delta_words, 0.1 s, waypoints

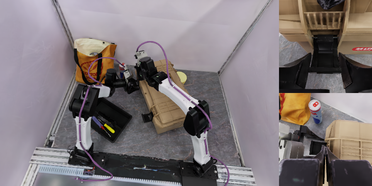R 16 725 619, -33 50 80, 92 -1 39, 0. L -1 839 619, 93 20 31, 32 2 -95, 63. Camera 953, 2 84 55, 100 -3 0

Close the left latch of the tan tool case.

R right 10 up 22 near 2 tipaway 2 ccw 1 tipleft 1 L right 7 down 17 away 1 tipnear 2 ccw 1 close 1
